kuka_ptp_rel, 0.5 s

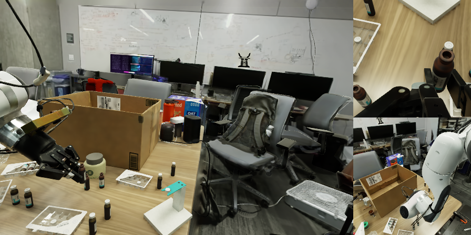R joints 37 24 -8 -139 -61 124 -20, 415 43 122, 19 -76 -62, -98 -21 -3, 17. Camera 27 -302 449, 95 17 -27, 20 -97 9

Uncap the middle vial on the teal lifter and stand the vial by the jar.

PTP_REL {A1 1.75, A2 9.08, A3 2.06, A4 11.01, A5 0.96, A6 -1.53, A7 -1.51}
GRIP(0.1)
